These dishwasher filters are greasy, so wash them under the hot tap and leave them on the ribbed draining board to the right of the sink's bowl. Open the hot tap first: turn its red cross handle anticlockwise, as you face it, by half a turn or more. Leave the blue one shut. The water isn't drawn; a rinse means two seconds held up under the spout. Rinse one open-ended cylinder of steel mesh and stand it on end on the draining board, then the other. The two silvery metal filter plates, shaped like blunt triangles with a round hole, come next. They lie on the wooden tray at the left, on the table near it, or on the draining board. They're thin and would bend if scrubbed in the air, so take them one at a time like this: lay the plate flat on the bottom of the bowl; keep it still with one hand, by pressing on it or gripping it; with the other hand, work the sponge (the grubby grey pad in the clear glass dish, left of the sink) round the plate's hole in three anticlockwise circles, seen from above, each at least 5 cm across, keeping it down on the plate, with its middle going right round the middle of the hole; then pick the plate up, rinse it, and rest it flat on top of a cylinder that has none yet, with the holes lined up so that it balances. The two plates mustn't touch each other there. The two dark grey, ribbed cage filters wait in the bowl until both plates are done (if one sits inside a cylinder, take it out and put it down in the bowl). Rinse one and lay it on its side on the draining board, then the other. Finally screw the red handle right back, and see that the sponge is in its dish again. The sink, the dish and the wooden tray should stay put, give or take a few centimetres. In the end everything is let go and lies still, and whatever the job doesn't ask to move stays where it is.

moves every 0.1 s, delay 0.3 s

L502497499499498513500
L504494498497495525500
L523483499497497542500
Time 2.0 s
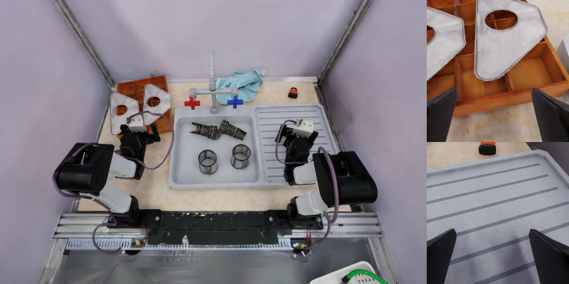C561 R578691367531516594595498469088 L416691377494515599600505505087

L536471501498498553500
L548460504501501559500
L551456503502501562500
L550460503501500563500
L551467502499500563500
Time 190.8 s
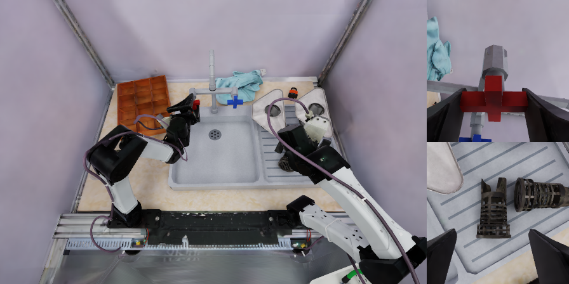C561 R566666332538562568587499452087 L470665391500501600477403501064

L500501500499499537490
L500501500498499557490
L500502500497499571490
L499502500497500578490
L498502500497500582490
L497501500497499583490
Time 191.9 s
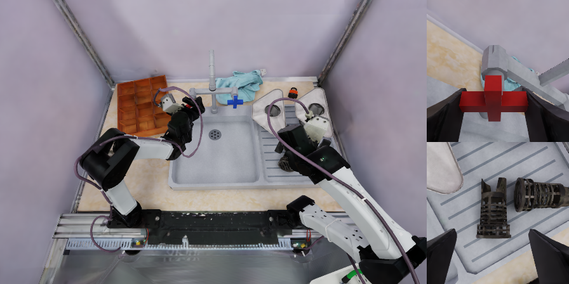C561 R566666332538562568587499452087 L470666391499500600586450502064

L496499500497500584490
L496499500496500584490
L497499500496500584490
L497499500496501584490
L498498500496501581490
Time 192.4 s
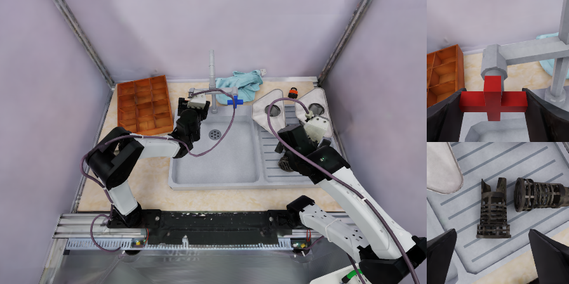C561 R566666332538562568587499452087 L470666391497501600591540502064

L499498500496501578490
L500498499496501567490
L500499499496501557490
L500499499496501539490
L500500499497501525490
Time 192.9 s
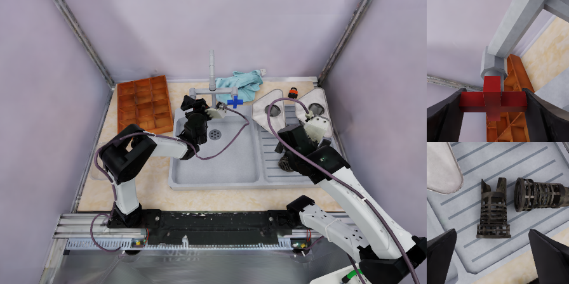C561 R566666332538562568587499452087 L469666391497500600528596501064

L500500499498501514490
L500500499499501509490
L500500499499501507523
L500500499499501505523
L500500499499501504521
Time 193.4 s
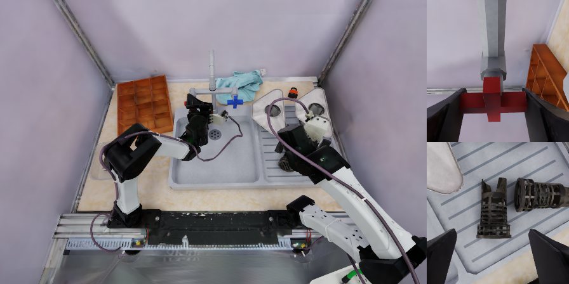C561 R566666332538562568587499452087 L469666391497501600499600499064

hold
hold
L499500499501501497500
L499499499501500496500
L497497485501498495500
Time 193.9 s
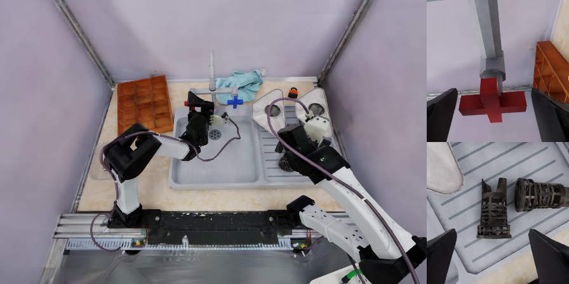C561 R566666332538562568587499452087 L470666391498502600490600498086

L495495472502497494500
L496494454502497493500
L500490441503497491500
L504491448503499491500
L503490461504499491500
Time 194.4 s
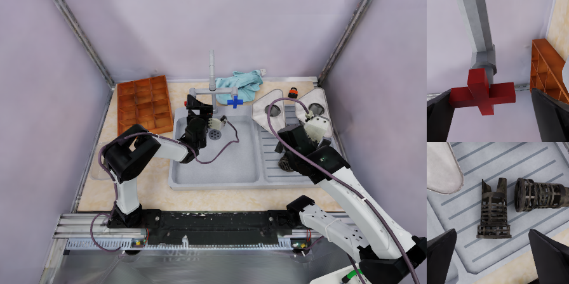C561 R566666332538562568587499452087 L468668386498504600490599496086

L498490480504497492500
L495492490503496493500
L495492495503496494500
L497492495503497494500
L498492496503497495500
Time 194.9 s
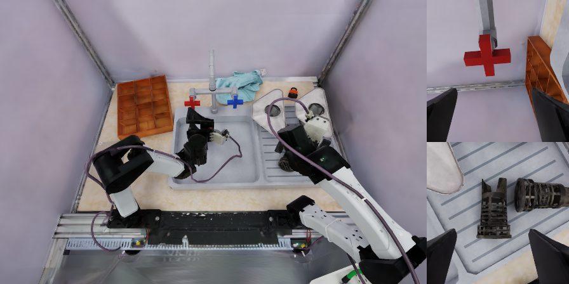C561 R566666332538562568587499452087 L470668373501503600494600497086

L498492496502498495500
L499493496502498496500
L499494497501499497500
L500497499
hold
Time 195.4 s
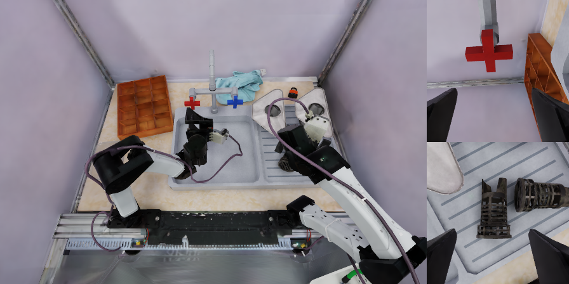C561 R566666332538562568587499452087 L469666372499502600497600498086

L501502501
L501502501
L501502501
L501502501
L501502501
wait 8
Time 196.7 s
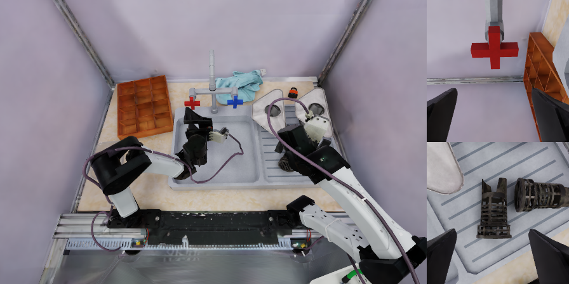C561 R566666332538562568587499452087 L469666371498501600499600499086

done
